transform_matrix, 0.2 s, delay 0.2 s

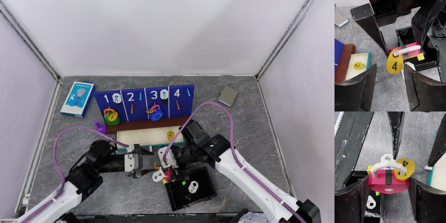R 188 -32 172, -26 77 -58, 95 32 -1, 66. L 213 15 194, 10 -98 -20, -99 -8 -11, 48. Camera 56 -23 877, 47 -2 -88, -2 -100 1
right matrix: -0.175 0.949 -0.264 0.188 0.558 0.316 0.767 -0.032 0.811 -0.014 -0.585 0.172; gripper: 0.066
left matrix: -0.090 -0.991 0.097 0.213 -0.206 -0.076 -0.976 0.015 0.974 -0.107 -0.197 0.194; gripper: 0.048

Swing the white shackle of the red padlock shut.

right matrix: -0.171 0.947 -0.271 0.186 0.561 0.320 0.763 -0.034 0.810 -0.021 -0.586 0.172; gripper: 0.025
left matrix: -0.082 -0.990 0.111 0.210 -0.204 -0.093 -0.975 0.046 0.975 -0.102 -0.195 0.201
